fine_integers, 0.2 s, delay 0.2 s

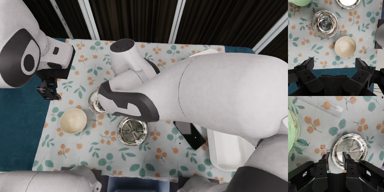R 321 52 114, -21 -9 -97, -90 -37 22, 26. L 317 289 288, -5 1 -100, -100 1 5, 85. Camera 80 7 838, 37 1 -93, 8 -100 2
32108,5235,11430,24447,-16435,-1808,2637,31743,28904,28834,21897,-22124,-613,8493

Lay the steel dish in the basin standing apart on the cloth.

31836,7639,10069,24287,-16066,-2142,2635,31743,28903,28834,21909,-22125,-609,8496
